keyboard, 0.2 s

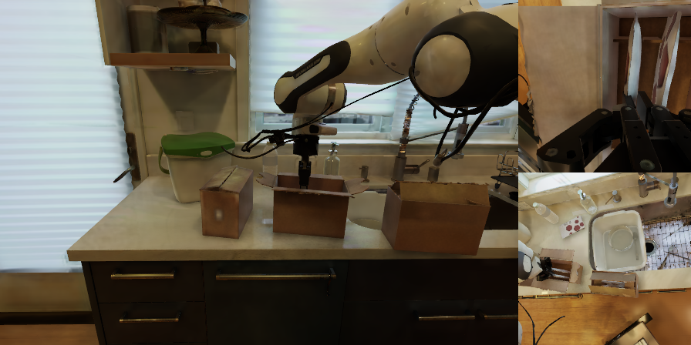R 132 311 772, -3 98 -20, 17 21 96, 11. Camera 434, 0 30 95, 100 0 0

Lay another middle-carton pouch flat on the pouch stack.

> x11
